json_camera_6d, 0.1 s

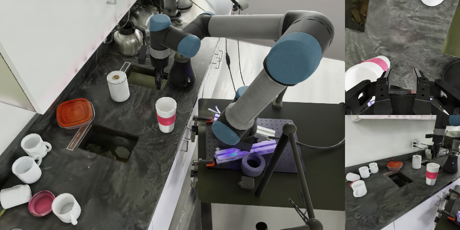R -56 -139 1169, -4 65 76, 7 -75 65, 38. Camera 1018, 0 -63 -78
{"arm": {"position": [-0.056, -0.139, 1.169], "rotation": [-0.997, -0.077, 0.013, 0.067, -0.753, 0.654], "gripper": 0.038}}

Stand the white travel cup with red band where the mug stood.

{"arm": {"position": [-0.026, -0.111, 1.131], "rotation": [-1.000, -0.015, 0.009, 0.017, -0.727, 0.686], "gripper": 0.038}}
